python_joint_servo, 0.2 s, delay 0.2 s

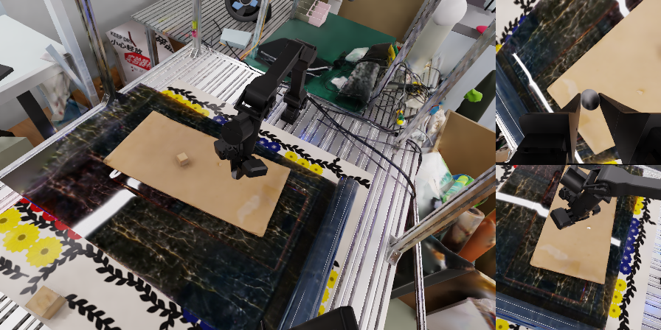R joints -1 114 99 -56 -4 33, 458 2 131, 32 5 -94, -52 -83 -22, 24. Camera 891 190 797, -57 -21 -79, -50 86 13
arm.servo_j([-0.022, 1.995, 1.727, -0.973, -0.063, 0.576])
arm.gripper.move(0.024)

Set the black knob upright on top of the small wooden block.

arm.servo_j([-0.305, 2.071, 1.725, -0.931, -0.074, 0.583])
arm.gripper.move(0.018)
